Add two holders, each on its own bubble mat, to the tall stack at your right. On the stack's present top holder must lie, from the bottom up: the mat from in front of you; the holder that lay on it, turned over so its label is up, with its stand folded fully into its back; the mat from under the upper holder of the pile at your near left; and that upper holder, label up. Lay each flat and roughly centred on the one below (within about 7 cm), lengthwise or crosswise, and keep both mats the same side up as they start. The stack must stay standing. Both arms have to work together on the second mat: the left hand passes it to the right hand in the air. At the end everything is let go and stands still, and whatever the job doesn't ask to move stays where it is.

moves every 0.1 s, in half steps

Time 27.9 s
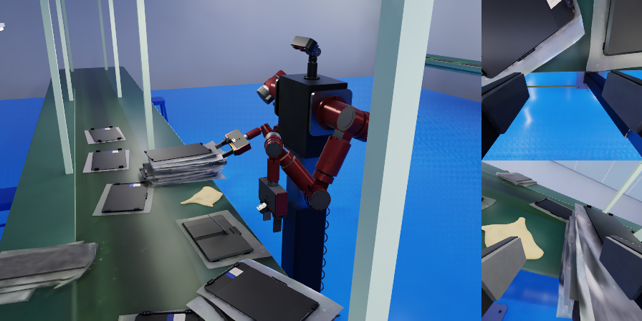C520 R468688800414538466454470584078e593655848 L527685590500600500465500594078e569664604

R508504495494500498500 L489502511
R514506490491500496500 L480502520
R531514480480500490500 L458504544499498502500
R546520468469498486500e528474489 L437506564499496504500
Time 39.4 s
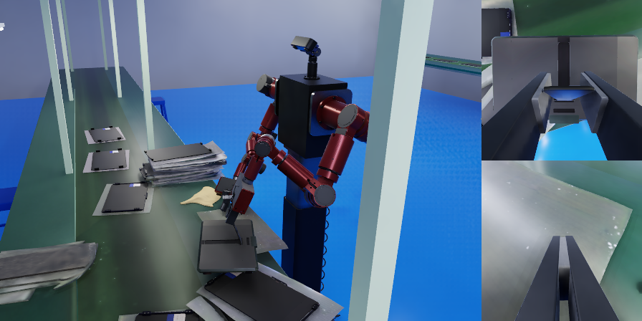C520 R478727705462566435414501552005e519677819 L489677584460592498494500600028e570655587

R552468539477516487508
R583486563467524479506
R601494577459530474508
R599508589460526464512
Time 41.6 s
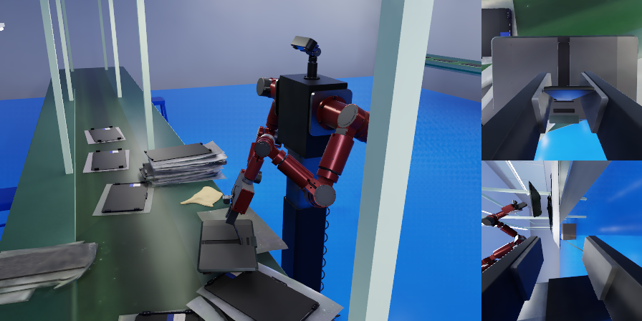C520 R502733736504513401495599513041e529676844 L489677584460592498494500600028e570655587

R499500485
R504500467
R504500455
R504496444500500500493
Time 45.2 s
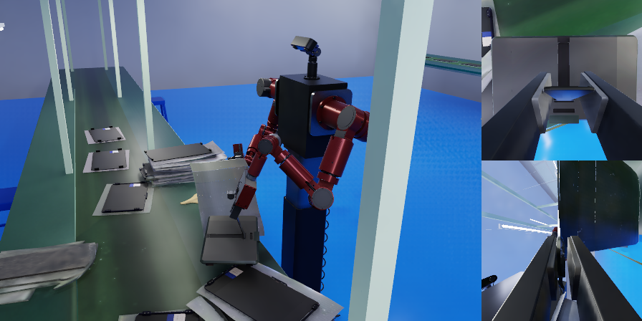C520 R494670728495467406510594467009e532674850 L493680600460592499500501600028e570660593

R442400536486522497492 L509510550500504500490e497522535
R432404539490526498492 L507510554502506501490
R429404542489528500492 L509512561502508501490
R428404543489528500492 L509514572501510498490
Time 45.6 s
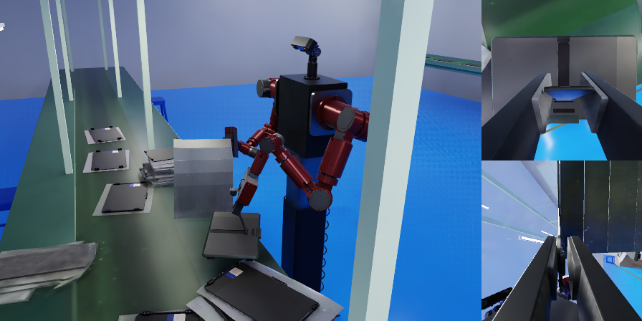C520 R478649737476460411503591458009e537674852 L495683612460592502505500600028e570664600

R428406543490528498492 L506520596501514498490
R426408543490530498492 L501524616502518501490
R427416541492532499492 L502526625502518501490e494522568
R428422539494536500492 L503528627500518500490e491520574
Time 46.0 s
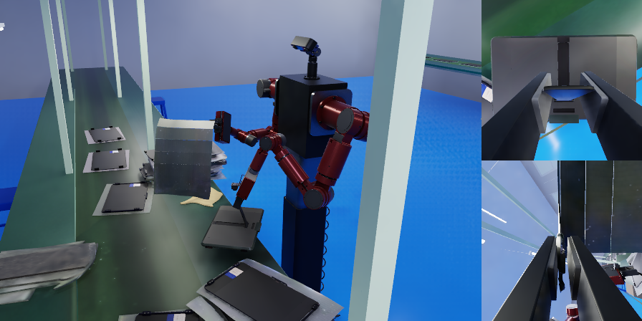C520 R461631746455456422493589454009e542677845 L495688637461592507518501598028e568668612

R428430537494540500492 L503528629501520498490
R429436535494542500492 L503526627501520498490
R427446535496546500492 L501530610502516501490
R426452532498548499492 L501538592502512501490e514516565
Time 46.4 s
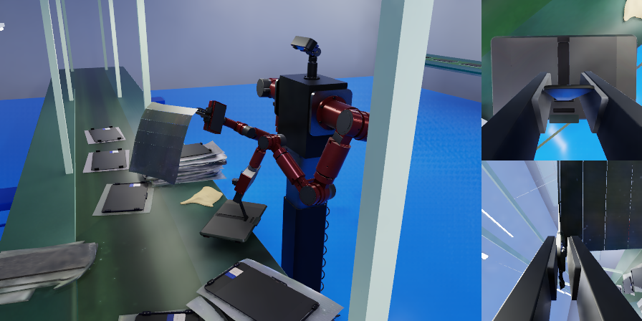C520 R445619753431456443477588459009e547681820 L495694662462592512531501595028e567670623

R425458534498546499492 L504552551501508498490e528522551
R426460538496546499492 L505562521
R425468546497540497492 L503550503
R423472552498534499492 L504534500
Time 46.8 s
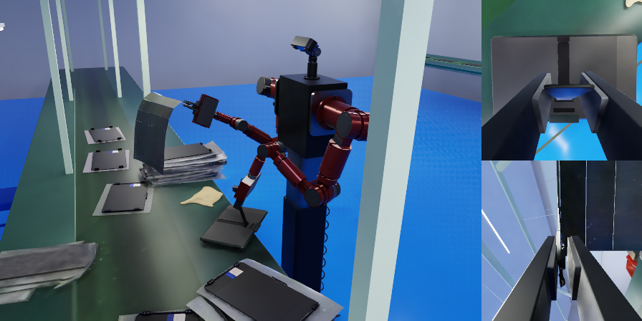C520 R428612763416457468466589469009e546677792 L495705666463592514533499594028e572674629

R418480563500530500492 L502522501e522512526
R417488571498526499492 L503516499e521512534
R416492582500522500492 L502508505502498501509
R414496587501518498492
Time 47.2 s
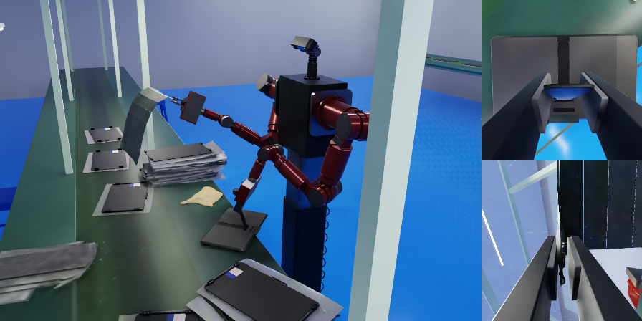C520 R409611780411458485462589476009e533674785 L496708666462592513533500594028e576676633

R426508588503516497492 L502500501500500500514
R442520581504512495492 L504500500500500500514e507502520
R482550566506508489492 L529490492e524510522
R517574551510506485492 L552482486
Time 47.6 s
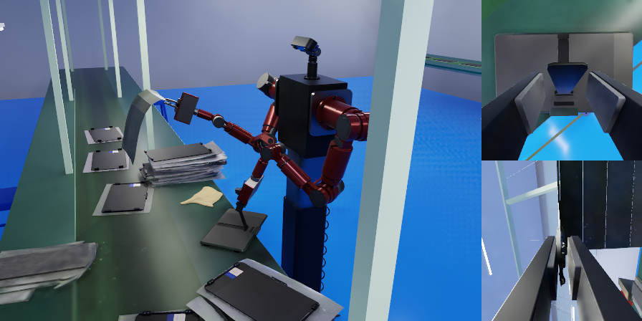C520 R401619795407465490466593483009e527677793 L500706665462592513533500594043e579677635

R543590546511500483492 L529492492501500498480
R561596547509496482492 L504502500501500498480
R568590558511492483492 L497500501500500500479e506500524
R570580569510488485492 L497500501500500500483e508500529
